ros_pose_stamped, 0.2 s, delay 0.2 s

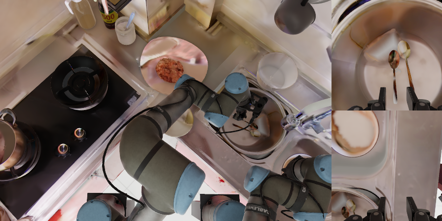R 150 -436 335, 0 0 -100, -78 62 0, 30. L 420 -353 219, -8 -37 -92, -84 52 -13, 31. Camera 69 1 1396, 29 -1 -96, 1 -100 1
right_pose: {position: {x: 0.1496, y: -0.4357, z: 0.3347}, orientation: {x: 0.435, y: -0.900, z: -0.002, w: 0.000}}
right_gripper: {position: 0.0302}
left_pose: {position: {x: 0.4204, y: -0.3532, z: 0.2189}, orientation: {x: 0.466, y: -0.863, z: 0.147, w: 0.128}}
left_gripper: {position: 0.0307}

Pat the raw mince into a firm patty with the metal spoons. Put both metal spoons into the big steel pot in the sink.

right_pose: {position: {x: 0.1497, y: -0.4357, z: 0.3345}, orientation: {x: 0.435, y: -0.900, z: -0.002, w: 0.000}}
right_gripper: {position: 0.0300}
left_pose: {position: {x: 0.4202, y: -0.3451, z: 0.2745}, orientation: {x: 0.468, y: -0.866, z: 0.135, w: 0.113}}
left_gripper: {position: 0.0302}
